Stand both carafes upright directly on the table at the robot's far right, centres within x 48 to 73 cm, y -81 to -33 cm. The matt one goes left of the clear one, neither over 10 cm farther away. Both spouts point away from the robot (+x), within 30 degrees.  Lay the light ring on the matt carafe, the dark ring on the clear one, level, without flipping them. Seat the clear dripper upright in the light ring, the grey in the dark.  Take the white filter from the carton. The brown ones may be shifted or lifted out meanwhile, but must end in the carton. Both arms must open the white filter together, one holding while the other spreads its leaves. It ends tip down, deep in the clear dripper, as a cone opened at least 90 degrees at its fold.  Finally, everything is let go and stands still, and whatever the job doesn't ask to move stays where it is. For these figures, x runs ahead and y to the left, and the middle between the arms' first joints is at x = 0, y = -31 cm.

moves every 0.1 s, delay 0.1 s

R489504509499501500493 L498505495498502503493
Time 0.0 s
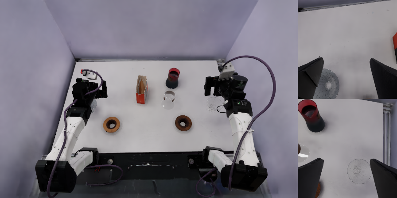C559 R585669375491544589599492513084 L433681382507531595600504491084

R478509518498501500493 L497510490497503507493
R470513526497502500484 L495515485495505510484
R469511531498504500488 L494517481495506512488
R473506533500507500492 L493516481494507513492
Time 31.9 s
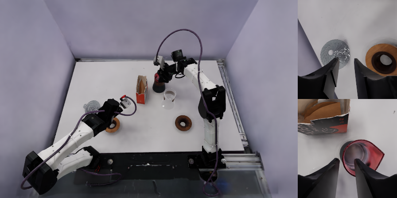C559 R517700408429566522526496597027 L444703357497564577561562450026

R516470493503496502500 L467505510494503504500
R512470495504496503500 L475505508495502503500
R517474487504494506519 L478504509495504502500
R522482480504492508519 L478503511495505502500
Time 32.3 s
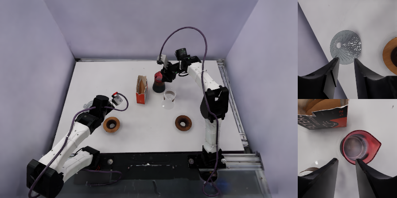C559 R522696407429566522525495597036 L432703359491566575560564451026

R530489472503490510513 L469502514495503501500
R523492478503491508500 L478501513496503501500
R521488479504490509516 L484501517498505500500
R520487476504489510516 L486500522499506499500
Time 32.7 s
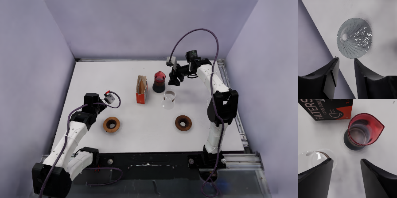C559 R533694401424562521523495597053 L421705360485570570559563450026

R525487467502488511512 L479499527500505499500
R520487474502490509500 L484497524501504499500
R521487473502490510515 L494498526503506498500
R520490469501489511515 L501500527505507498500
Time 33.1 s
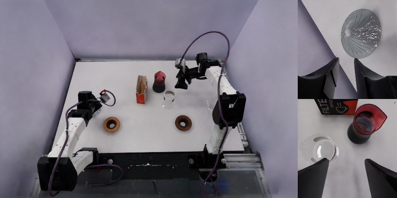C559 R542691396420557518517493598069 L413708363482572567560562449026

R522494465499488511510 L501503528505506497500
R522505468499489511506 L502503523504505497500
R517515471500490511505 L504501517503504497500
R506515477500491510500 L506500512503504497500
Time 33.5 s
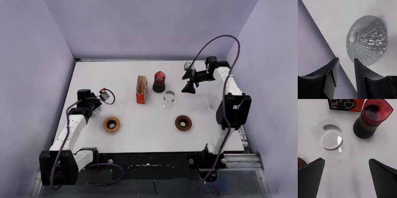C559 R551693389415552512511494599083 L412709367484570569558563449026

R496518483500493508500 L506500510502504497500
R490516491501495507500 L506501508501504497500
R488520494499496507500 L506502507500504497500
R490516498500497506500 L505502506500503497500
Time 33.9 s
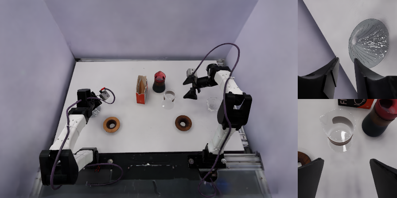C559 R551700384413549508507496600083 L413709369485570570558563449026

R487510501501497506500 L503501505500502498500
R485510500500498506500 L501498504
R483509499499498505500 L500497503
R484508499498498505500 L499496502
